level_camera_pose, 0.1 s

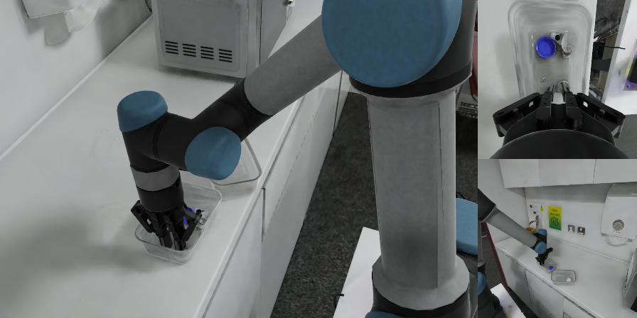R -120 754 676, 9 99 -4, 93 -10 -36, 19. Camera 786, 0 64 77, 100 0 0
R470689419509599496593490464019

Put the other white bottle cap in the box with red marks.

R470690419510599496593489464019
